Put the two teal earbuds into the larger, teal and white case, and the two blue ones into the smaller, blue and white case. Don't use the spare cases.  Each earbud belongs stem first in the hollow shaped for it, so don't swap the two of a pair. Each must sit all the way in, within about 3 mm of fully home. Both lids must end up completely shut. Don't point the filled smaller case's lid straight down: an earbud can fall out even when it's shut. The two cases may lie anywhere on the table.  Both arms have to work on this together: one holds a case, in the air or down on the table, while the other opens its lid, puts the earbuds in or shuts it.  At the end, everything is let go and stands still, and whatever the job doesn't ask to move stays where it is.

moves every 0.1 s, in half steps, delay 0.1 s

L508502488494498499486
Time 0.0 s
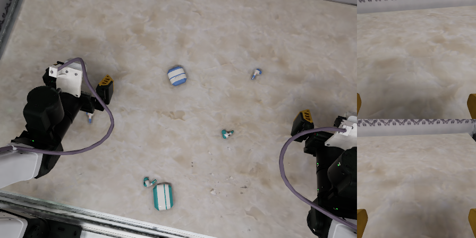C576 R581675296524537590597500474093 L441680327524540589596505472093

L515502476488496501486
L528502453477492499492
L539494436471488500500
L530496442473486500500
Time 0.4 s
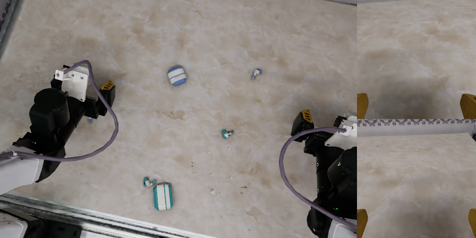C576 R581675296524537590597500474093 L445681322525547585595504470080

L524504441467480501500
L521508438464476504500
L523502438466478503500
L523498436466476503500
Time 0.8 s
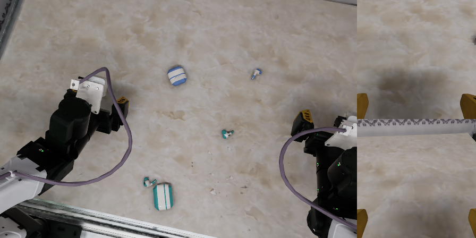C576 R581675296524537590597500474093 L453682311522560577596500472080

L519502430462474504500
L520500432464476506500
L519498428464476506500
L518502424464474506500
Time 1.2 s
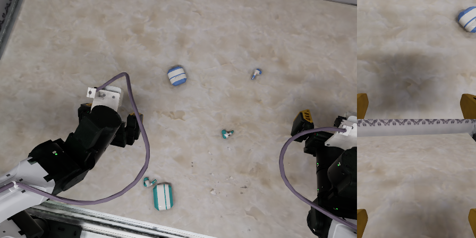C576 R581675296524537590597500474093 L460682301518573566597496477080

L516504427465476508500
L516510425463476510500
L514512423461476511500
L514510425463478510500
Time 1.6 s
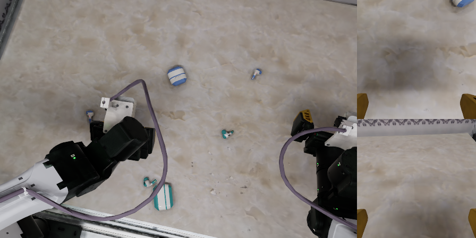C576 R581675296524537590597500474093 L467682290514583553599494485080

L519508422461478511500
L524508415459480509500
L524508415459482509500
L523508411459482507500
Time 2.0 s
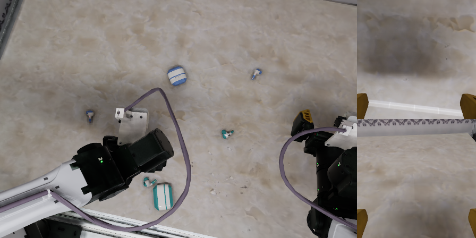C576 R581675296524537590597500474093 L474683280509591540600493493080

L521508409455480510500
L521508411457482510500
L519506418459484511500
L510504426465486510500
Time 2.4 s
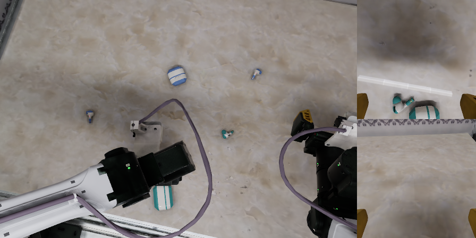C576 R581675296524537590597500474093 L482684269507597524600493500080

L504502436470488511500
L501500442474490510500
L499500451476492512500
L495500460480492511500
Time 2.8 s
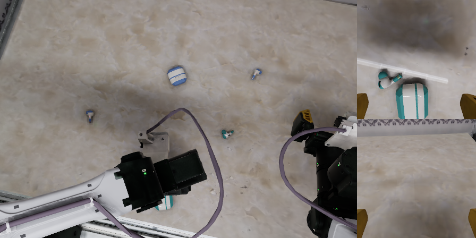C576 R581675296524537590597500474093 L486685262506599512600493505080

L494498464482494512500
L492498465484494512500
L494498464484496512500
L492498465484496512500
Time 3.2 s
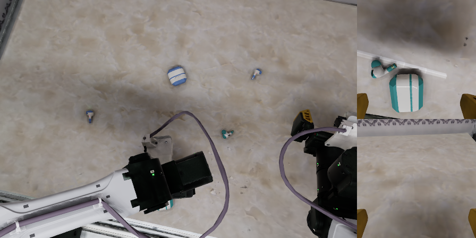C576 R581675296524537590597500474093 L487685259505600507600494508080

L491498467486496511500
L488498472488498511500
L485498477490498510500
L484496481492498510500
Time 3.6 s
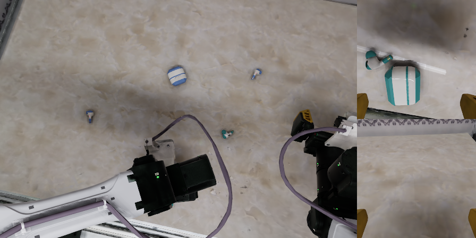C576 R581675296524537590597500474093 L489685257505600504599495509080

L484496483492498510500
L484496483492500512500
L484496485492500512500
L485498487494500510500
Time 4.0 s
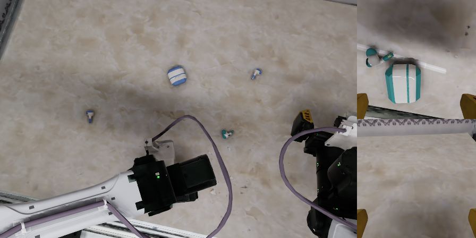C576 R581675296524537590597500474093 L488685256504600502599496510080

L485500489495500507500
L488500492497500505500
L493500495
hold
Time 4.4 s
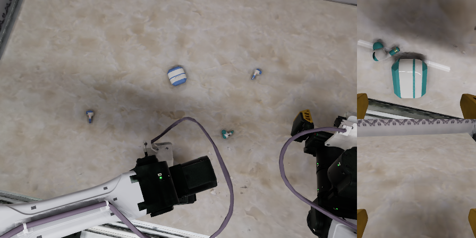C576 R581675296524537590597500474093 L487685254501600500600499510080

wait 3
L500504500
L500506498
L498514492502500502500
L497524486
L495532485
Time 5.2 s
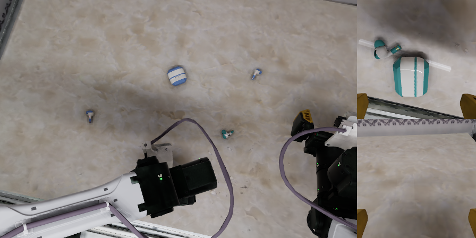C576 R581675296524537590597500474093 L487685253500600500600500509080

L493538487504500501500
L498538492
L503538497
L507538505505498497500
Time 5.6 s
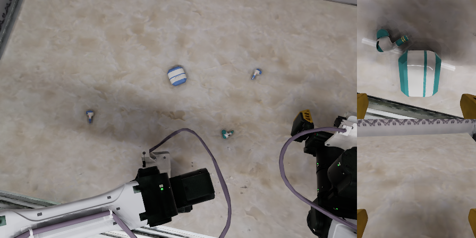C576 R581675296524537590597500474093 L485689250498600499600502509080

L508538507506498499500
L508536508506500499500
L506534509505500497500
L504530509505500497500
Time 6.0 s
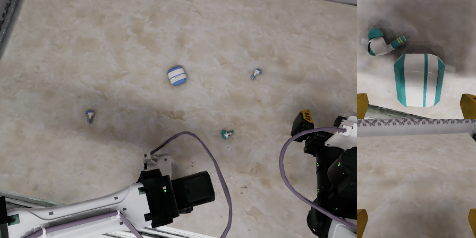C576 R581675296524537590597500474093 L485693249497600499600503509080

L504528509505500497500
L504530509505500497500
L504528509506500499500
L502526510
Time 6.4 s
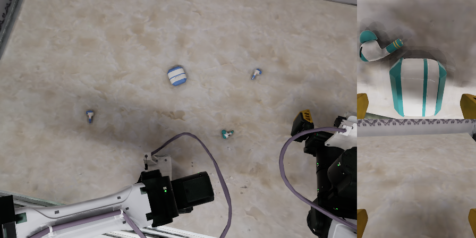C576 R581675296524537590597500474093 L485695249498600499600502509080

L504522509506500499500
L502518510505500497500
L502516508505500497500
L500514508
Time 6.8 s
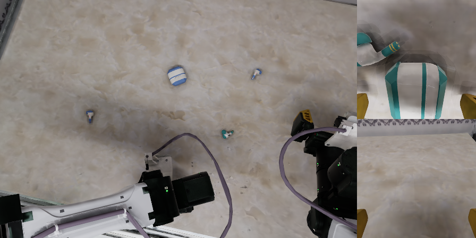C576 R581675296524537590597500474093 L485697249498600499600502509080

L502512508
L502512508
L500510508
L500506508
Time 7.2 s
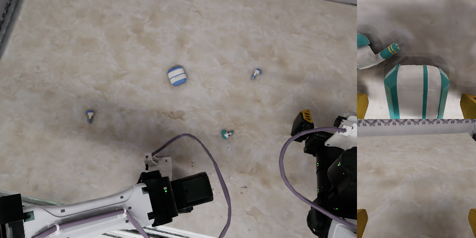C576 R581675296524538590597500474093 L485698249499600500600501509080

L500504508
L499502506
L499502504
hold
